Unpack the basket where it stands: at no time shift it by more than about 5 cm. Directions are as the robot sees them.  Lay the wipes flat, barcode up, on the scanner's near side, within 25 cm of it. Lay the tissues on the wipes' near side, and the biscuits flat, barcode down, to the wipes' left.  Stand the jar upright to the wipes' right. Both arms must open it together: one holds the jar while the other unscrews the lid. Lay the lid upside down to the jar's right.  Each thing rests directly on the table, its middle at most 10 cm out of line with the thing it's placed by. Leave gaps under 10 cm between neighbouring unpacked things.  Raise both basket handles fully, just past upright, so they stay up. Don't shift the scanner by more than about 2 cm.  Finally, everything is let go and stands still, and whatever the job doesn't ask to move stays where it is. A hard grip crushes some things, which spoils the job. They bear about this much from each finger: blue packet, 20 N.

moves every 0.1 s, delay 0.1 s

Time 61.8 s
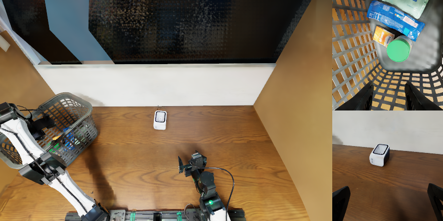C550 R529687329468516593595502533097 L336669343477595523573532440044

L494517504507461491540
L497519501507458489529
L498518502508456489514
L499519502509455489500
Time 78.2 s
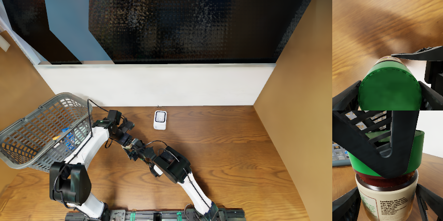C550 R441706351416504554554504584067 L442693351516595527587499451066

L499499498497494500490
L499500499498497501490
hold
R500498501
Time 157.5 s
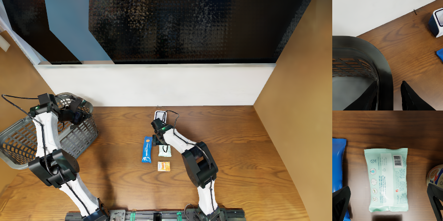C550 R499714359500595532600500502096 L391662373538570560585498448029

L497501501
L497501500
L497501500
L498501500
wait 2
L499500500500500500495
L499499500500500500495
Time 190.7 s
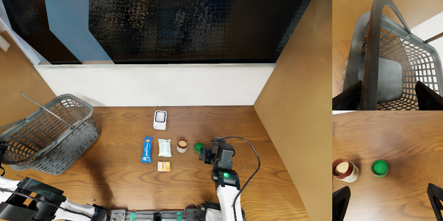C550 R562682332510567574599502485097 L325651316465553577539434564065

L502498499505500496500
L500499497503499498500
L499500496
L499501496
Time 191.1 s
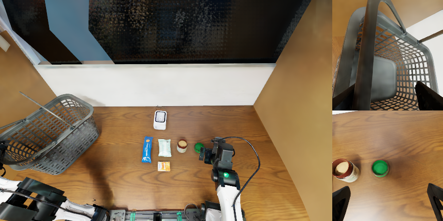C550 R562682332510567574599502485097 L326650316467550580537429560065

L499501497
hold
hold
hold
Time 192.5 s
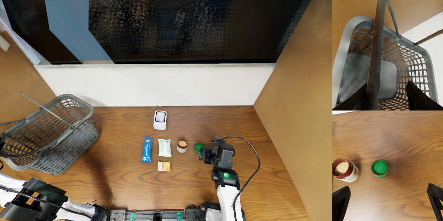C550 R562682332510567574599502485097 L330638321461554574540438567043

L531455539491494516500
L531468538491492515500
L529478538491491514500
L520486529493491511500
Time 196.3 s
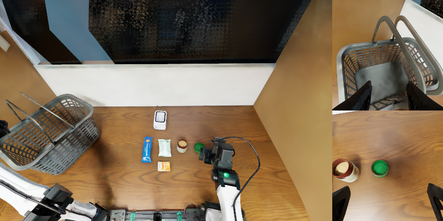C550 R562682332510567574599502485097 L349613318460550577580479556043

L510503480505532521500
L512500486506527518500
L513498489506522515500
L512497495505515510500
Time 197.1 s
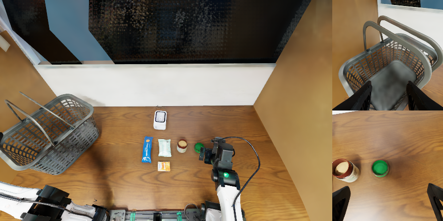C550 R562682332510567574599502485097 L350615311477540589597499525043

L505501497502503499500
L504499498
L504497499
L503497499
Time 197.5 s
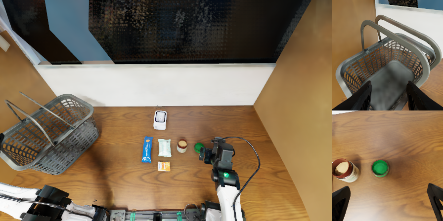C550 R562682332510567574599502485097 L350616310480539590597498523043

L502498499
L502498499
hold
hold
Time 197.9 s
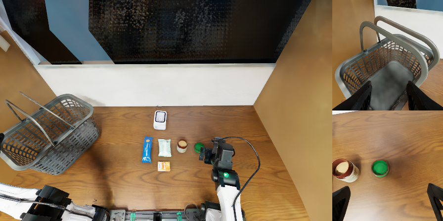C550 R562682332510567574599502485097 L351615310480539590597498522043

hold
hold
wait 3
L500499500500499501540
L499500500500499501540
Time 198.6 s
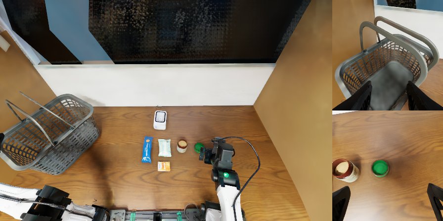C550 R562682332510567574599502485097 L351615310480539590597498522053

L499501500500500500533
L497503500500500499515
L496505500500499499507
L496505500
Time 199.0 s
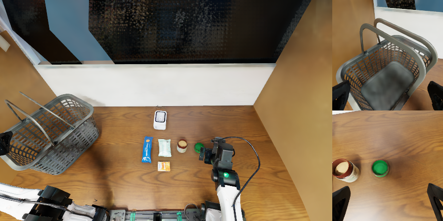C550 R562682332510567574599502485097 L352614310479538590597500522096

L497505500
L499503500
L499502500
hold
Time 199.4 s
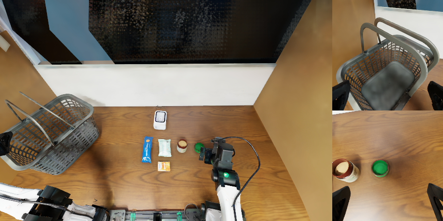C550 R562682332510567574599502485097 L351615310480538590597499522096

hold
hold
hold
hold
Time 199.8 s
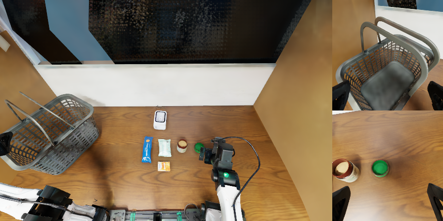C550 R562682332510567574599502485097 L351615310480538590597498523096

hold
hold
hold
hold
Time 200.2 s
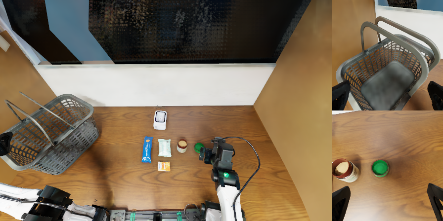C550 R562682332510567574599502485097 L351615310479538590597499523096

hold
hold
hold
hold
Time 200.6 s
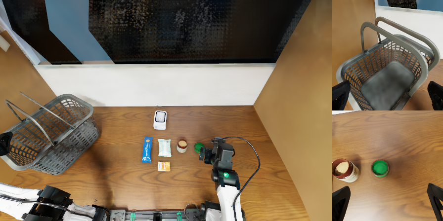C550 R562682332510567574599502485097 L351615310479538590597499523096

hold
hold
hold
hold
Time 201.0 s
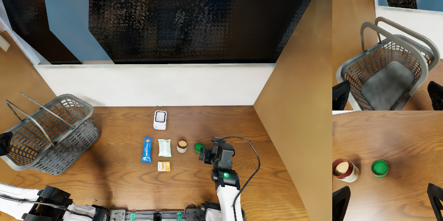C550 R562682332510567574599502485097 L351615310479538590597499523096

done
